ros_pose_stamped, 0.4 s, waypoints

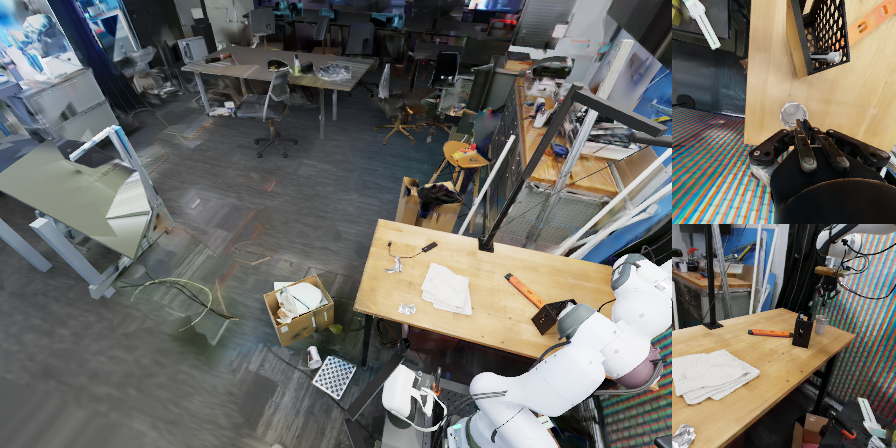R 522 -443 174, 0 2 -100, 98 20 0, 10. Camera -365 410 1286, 66 22 -72, 32 -95 0
pose: {position: {x: 0.5216, y: -0.4427, z: 0.1743}, orientation: {x: -0.631, y: -0.776, z: -0.005, w: 0.006}}
gripper: {position: 0.0096}

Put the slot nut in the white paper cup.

pose: {position: {x: 0.5199, y: -0.4563, z: 0.1760}, orientation: {x: -0.635, y: -0.772, z: -0.003, w: 0.004}}
gripper: {position: 0.0003}
